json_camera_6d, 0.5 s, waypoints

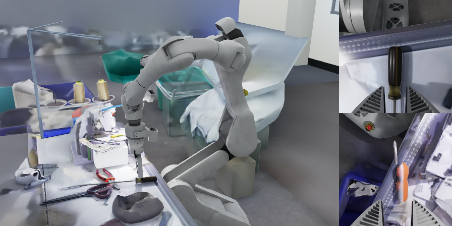R -210 27 2117, -31 88 37, -66 8 -75, 46. L -133 267 1648, 6 93 35, 22 33 -92, 34. Base. Camera 871, 0 -94 -34
{"right": {"position": [-0.210, 0.027, 2.117], "rotation": [0.687, 0.472, -0.552, -0.657, 0.080, -0.749], "gripper": 0.046}, "left": {"position": [-0.133, 0.267, 1.648], "rotation": [0.973, -0.130, 0.190, 0.223, 0.330, -0.917], "gripper": 0.034}, "base": [0.000, 0.000, 0.000]}

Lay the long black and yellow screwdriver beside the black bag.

{"right": {"position": [-0.210, 0.027, 2.117], "rotation": [0.687, 0.473, -0.552, -0.657, 0.080, -0.749], "gripper": 0.045}, "left": {"position": [-0.118, 0.299, 1.665], "rotation": [0.978, -0.126, 0.165, 0.199, 0.332, -0.922], "gripper": 0.043}, "base": [0.000, 0.000, 0.000]}
